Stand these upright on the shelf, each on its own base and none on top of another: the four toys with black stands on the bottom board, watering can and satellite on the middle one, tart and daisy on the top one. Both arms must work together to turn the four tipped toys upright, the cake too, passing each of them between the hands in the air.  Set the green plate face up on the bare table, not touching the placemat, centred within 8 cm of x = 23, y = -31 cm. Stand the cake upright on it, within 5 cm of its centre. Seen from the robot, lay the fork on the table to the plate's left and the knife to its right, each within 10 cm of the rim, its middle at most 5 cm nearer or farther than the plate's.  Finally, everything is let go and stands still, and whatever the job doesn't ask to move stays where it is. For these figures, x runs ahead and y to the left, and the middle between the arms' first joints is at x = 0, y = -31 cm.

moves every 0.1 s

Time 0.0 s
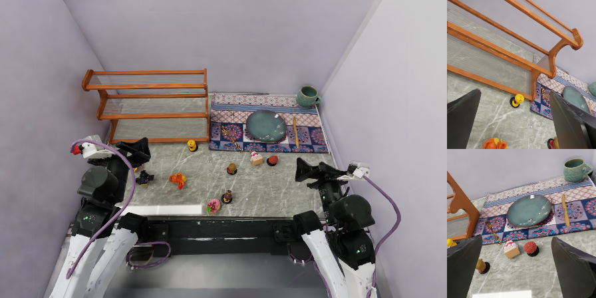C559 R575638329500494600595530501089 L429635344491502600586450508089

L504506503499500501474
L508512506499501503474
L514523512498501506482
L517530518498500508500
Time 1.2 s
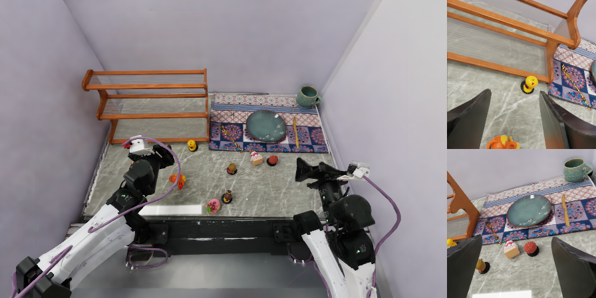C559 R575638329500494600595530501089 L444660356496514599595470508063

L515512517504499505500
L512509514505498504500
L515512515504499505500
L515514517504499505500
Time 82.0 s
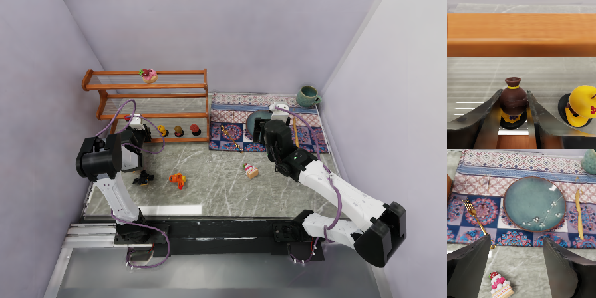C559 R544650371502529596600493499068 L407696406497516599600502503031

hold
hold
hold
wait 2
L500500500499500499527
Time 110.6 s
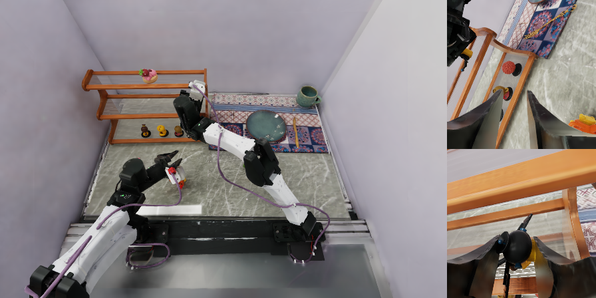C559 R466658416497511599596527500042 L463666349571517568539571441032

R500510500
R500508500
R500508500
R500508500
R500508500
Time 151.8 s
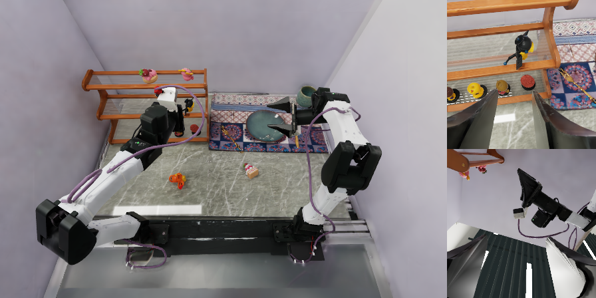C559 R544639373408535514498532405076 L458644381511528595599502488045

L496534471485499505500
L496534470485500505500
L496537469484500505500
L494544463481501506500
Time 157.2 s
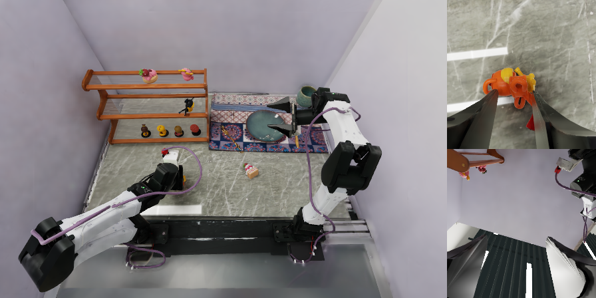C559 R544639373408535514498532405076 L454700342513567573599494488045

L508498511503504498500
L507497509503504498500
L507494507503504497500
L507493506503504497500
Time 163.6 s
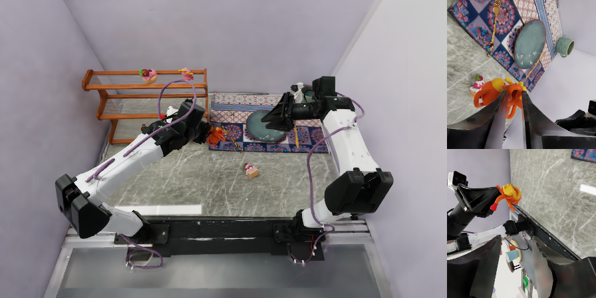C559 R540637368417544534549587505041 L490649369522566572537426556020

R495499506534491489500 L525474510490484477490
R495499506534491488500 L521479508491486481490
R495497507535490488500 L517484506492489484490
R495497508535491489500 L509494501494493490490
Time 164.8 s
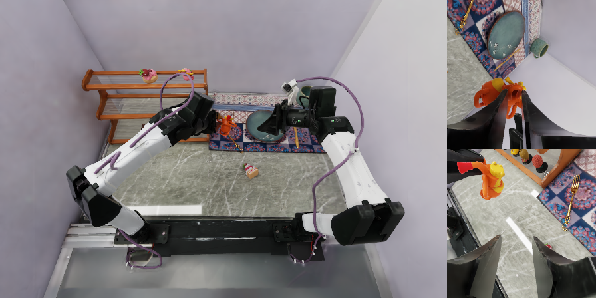C559 R536637364418536545557543570041 L497642372525567570511426567020

R494493509535491490500
R495493509535492490500
R495491509536492490500
R494491509536492490500
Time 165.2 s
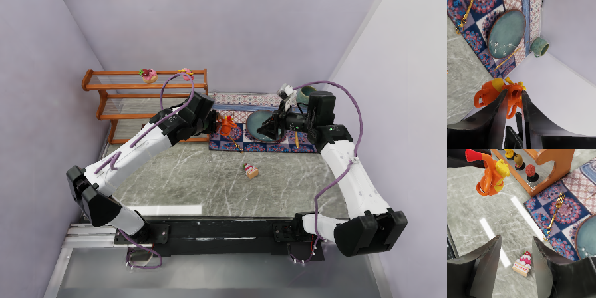C559 R535637363417531546553518583041 L497642372525567570511426567020

R493490509536492490500
R491489507535492490500
R489488505535492490500
R483486500535492490500
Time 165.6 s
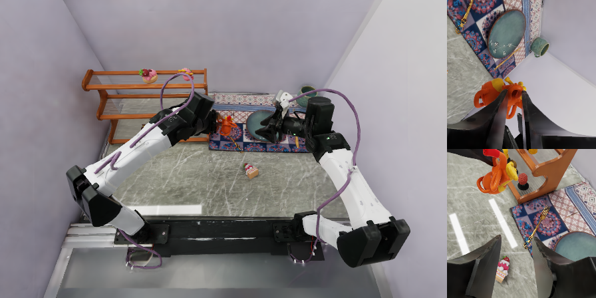C559 R532637362415525546544487589041 L497642372525567570511426567020

R479485496535492490500
R478484495532494492500
R481485497528496493500
R486487501523498495500
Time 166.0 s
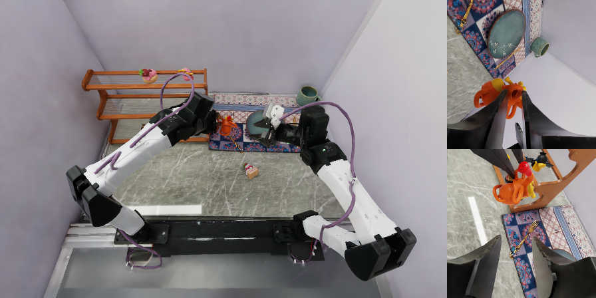C559 R526635356413521544534462586041 L497642372525567570511426567020

R488488504519500496500
R490490505516500497500
R491490505515500498500
R492491504514500498500
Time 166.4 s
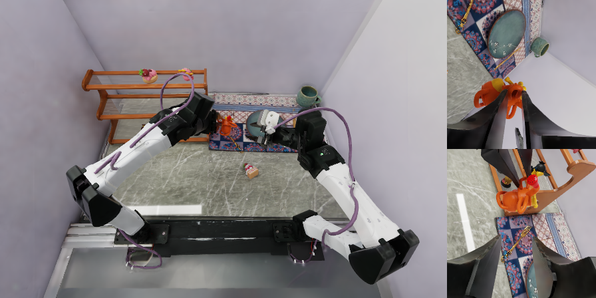C559 R523634355412520544530452582041 L497642372525567570511426567020

R491491503513500499500
R490490502513500499500
R492490504511500499500
R495490506509501500500
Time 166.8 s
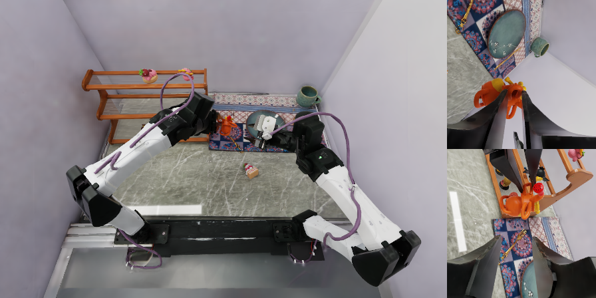C559 R521633353412519543527446580041 L497642372525567570511426567020

R497491508507502501500
R497491507507502501500
R497492507506501501500
R496492506506501501500
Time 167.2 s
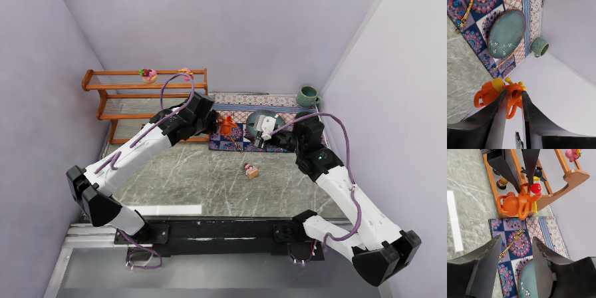C559 R521633354412518544528445579041 L497642372525567570511426567020

R497493506505500501500
R497496505504500501500
R499499504
R499502503
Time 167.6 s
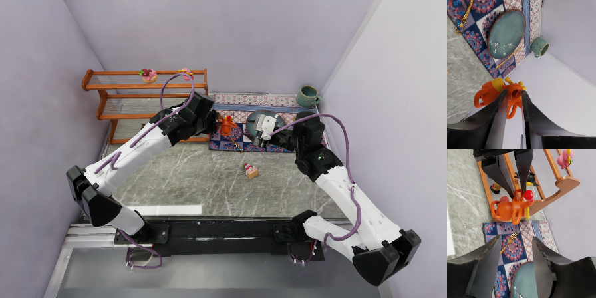C559 R521630355412515545529441575041 L497642372525567570511426567020

R499503501
R500503501
R500502500
R500502499
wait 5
R496503503498502500500
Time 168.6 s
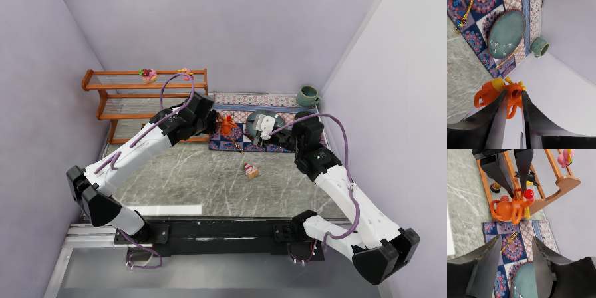C559 R520631355412515545529441575041 L497642372525567570511426567020

R491505506496504501500
R484509512495506501500
R481509517494508502500
R483506519495509503500
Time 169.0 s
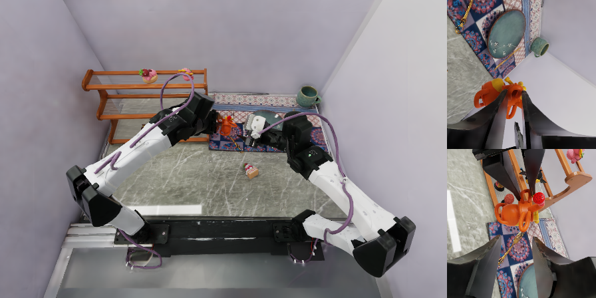C559 R515636357414520546529445578041 L497642372525567570511426567020

R490498516498509504500
R493493514500507505500
R494489512502505505500
R493491512502504504500
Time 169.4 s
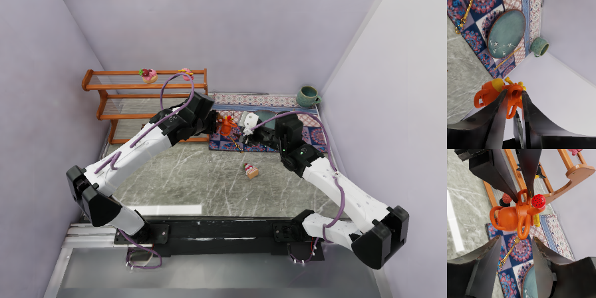C559 R512638361416520551534447578041 L497642372525567570511426567020

R492494510501503503500
R493493509501503504500
R493491509502502504500
R493490509502502504500
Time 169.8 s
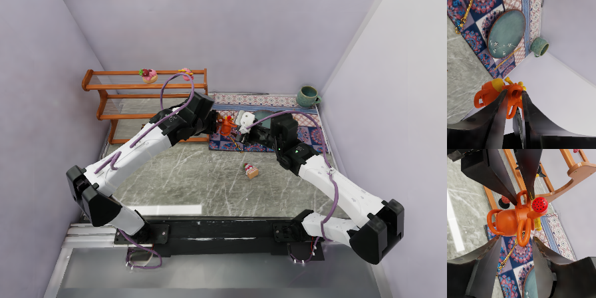C559 R511640363417520552535448577041 L497642372525567570511426567020

R494491508502501504500
R495489506502501503500
R497487504502501504500
R498486503502501504500
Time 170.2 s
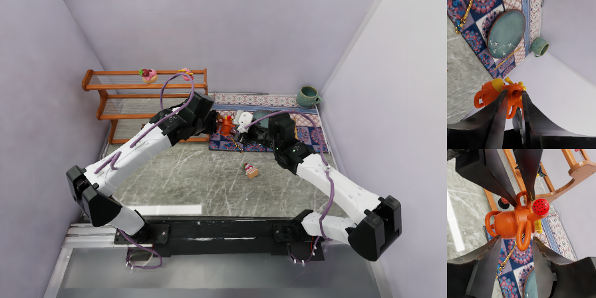C559 R510641364417521552536448578041 L497642372525567570511426567020

R498486503502501504500
R498487503502501503500
R498488502502501503500
R498489502
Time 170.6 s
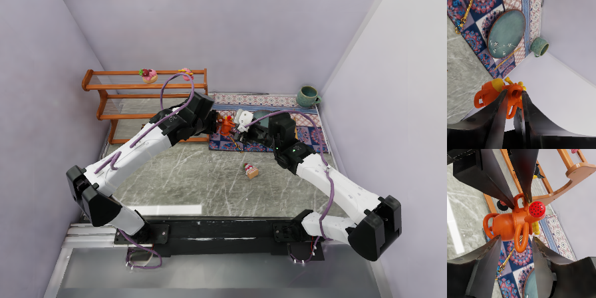C559 R509640364417519553537448577041 L497642372525567570511426567020

R499490502
R499493501
R500497501
hold
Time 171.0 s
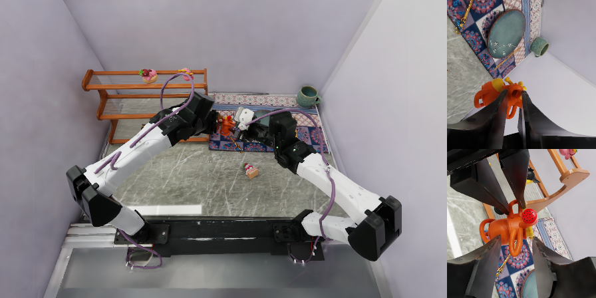C559 R509637365417517553538448576041 L497642372525567570511426567020

hold
hold
R500501500500500499460
R500501500500500499460
R500501500500500499475
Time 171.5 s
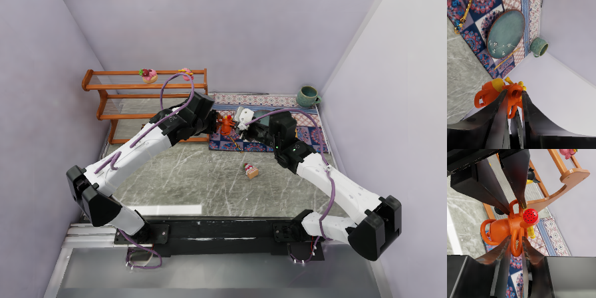C559 R509637365417517553539448576015 L497642372525567570511426567019

R501502500500499499486
R501501500500499499486
R500501499500499499486
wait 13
L500500500500500500527
L500500500500500500527
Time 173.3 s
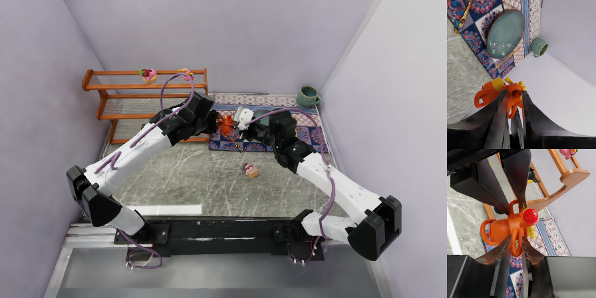C559 R509638364417518553537447576015 L497642372525567570511426567032

L500500500500500500524
hold
R500497501
R500497501
R500497501
R499497501 L497498497
R499497501 L495495494
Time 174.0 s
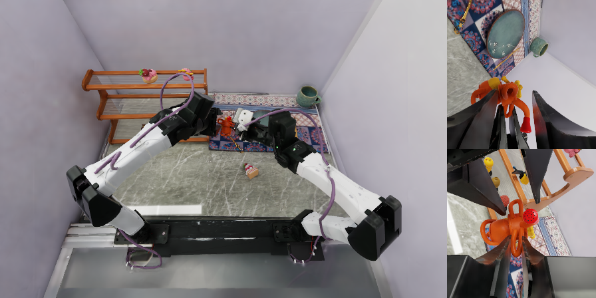C559 R509639364417519552536447577015 L497642372525567570511426567045

R499497501 L488488488
R500498501 L482482481
R499499501498501501490 L474473473501501500500
R497501500495500501490 L468467468502502501500
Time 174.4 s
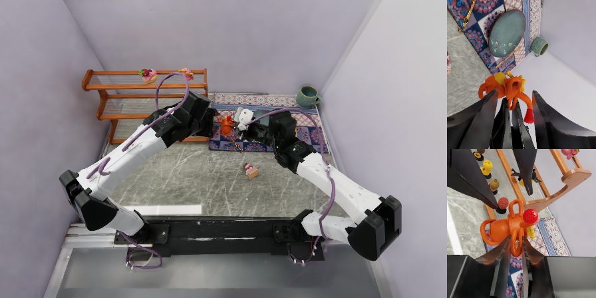C559 R509638364417518553537448577015 L494638368525567570511426566045

R494502500490500501490 L466475466506505504521
R492501500486500502490 L467486467509509509521
R489501499480500502490 L468501469512512513515
R487503496475499502490 L469512473514513517500
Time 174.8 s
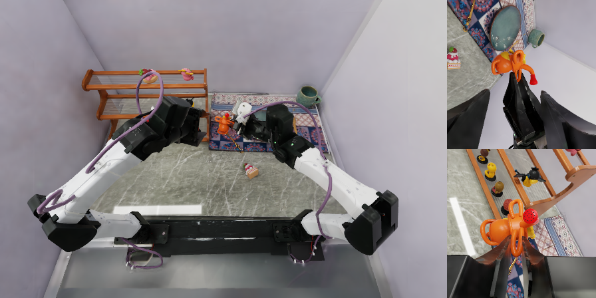C559 R507637366417520551540458581015 L485630357529560574519420557066

R485507494471498502490 L472514478517514518500
R484511491468498502490 L474510482520514517500
R484514489466498501490 L476506486521514517500
R485514488466498501490 L478503490522514516500
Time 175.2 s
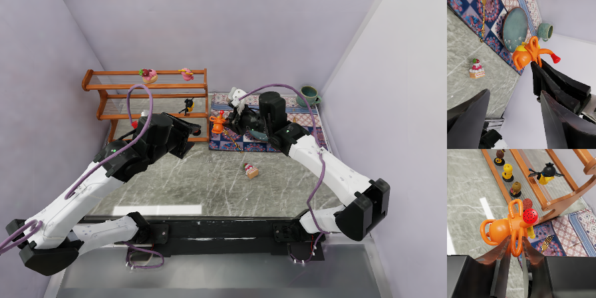C559 R502637367416529545541482589015 L477632350532552579539416539066

R484512487466497501490 L482502494522514516500
R485511486466497502490 L485504495522514517500
R485510486466497502490 L490504497521515517500
R486510485466497502490 L493504498522516516500
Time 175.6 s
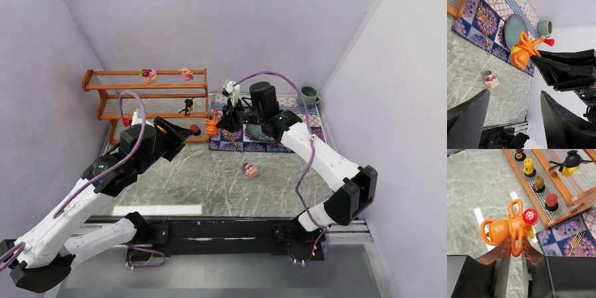C559 R496639367414537534540509591015 L471632347536540584554418516066

R487509486466497502490 L495503500522516516500
R487509485466497502490 L496503500522517516500
R488508485466497502490 L498500500522517516500
R488507484465497502490 L499500500523517515500
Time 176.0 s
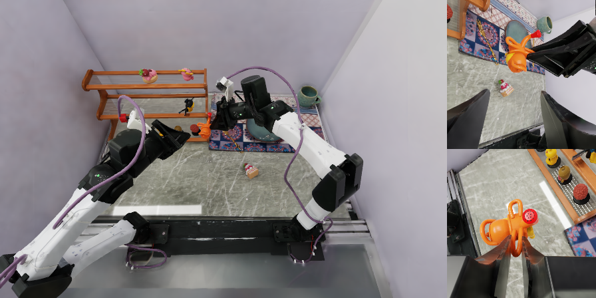C559 R490640366412542522538536585015 L468632347541529586566425493066

R488505485465497502490 L499501500523518515500
R489504485465497502490 L499502499523518516500
R490503486465498502490 L499500499523518516500
R492503485465498502490 L501499497523519516500
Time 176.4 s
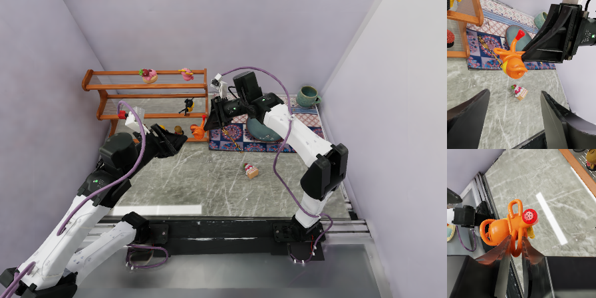C559 R486641365410543510536557574015 L466631348548520585573437473066

R493501486465498502490 L501501496523519515500
R493500486465498502490 L501501496523520515500
R493499487465498502490 L502502495523520515500
R494498487466498502490 L502502495523520515500
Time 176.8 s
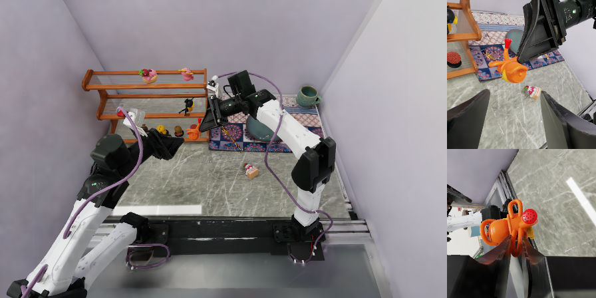C559 R481642364409541497533579552015 L464630348559510580575457450066

R498497488473498501490 L504503494517516512500
R498496488475498501490 L504503494516515511500
R498495489475498502490 L503503494516515511500
R498495490477498502490 L501505495515514510500
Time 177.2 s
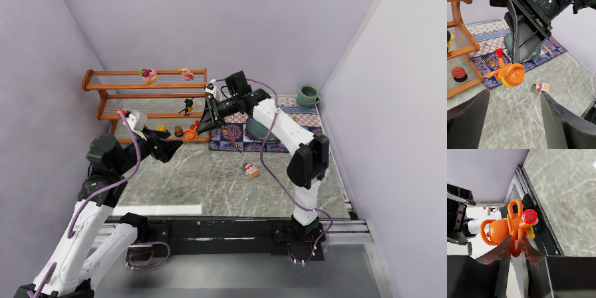C559 R479642363408538489532588534015 L464629347567505574572474436066

R498497492478497502490 L499506495516514511500
R498496493481497502490 L500507494518516512500
R499494494486498502490 L500506494517516512500
R501493495491498502490 L501507495515515511500
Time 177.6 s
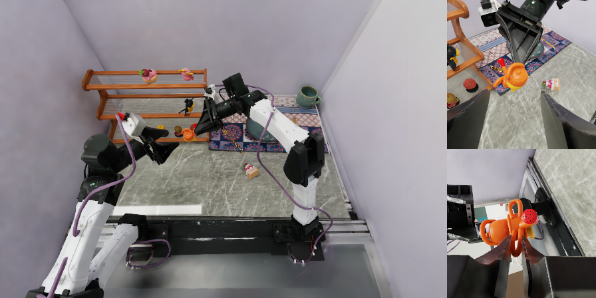C559 R477643362408535483532593520015 L462628346574502567567492426066

R502493495494498502490 L504507494510512507500
R503495495496497501490 L504507495506508504500
R503496495496497501490 L503509497502505502500
R503497496497497501490 L502511499500503501500
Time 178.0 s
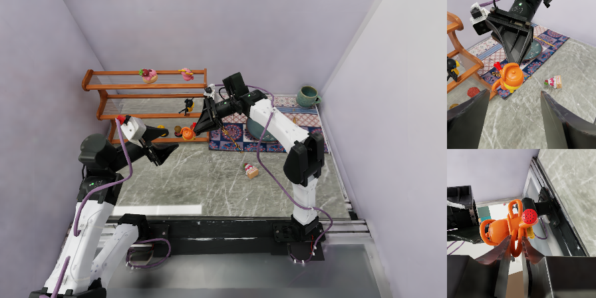C559 R477642362407534482530593518015 L463626345578500562562501422066

R504498496497498500490 L501512500
R504501497497499499490 L501512500
R503502498 L500511500
R502502499 L500506500
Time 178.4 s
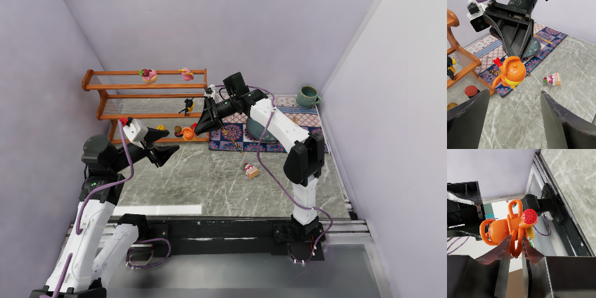C559 R478641361408533480530594516015 L463629344579501561561501421066

hold
hold
hold
hold
